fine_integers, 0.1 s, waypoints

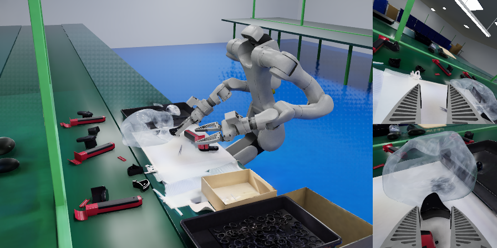R 318 -232 23, 69 -24 -68, -38 -92 -6, 75. L 366 189 156, 84 -46 -29, -27 -82 51, 61. Camera 982 1678 803, -33 -88 -34, -94 35 0
31807,-23177,2318,27247,-5734,12113,7484,36636,18906,15553,21318,658,13536,6087

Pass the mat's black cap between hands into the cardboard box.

29703,-22282,6093,27271,-5768,12099,4738,36592,18938,15488,21314,639,13507,6127
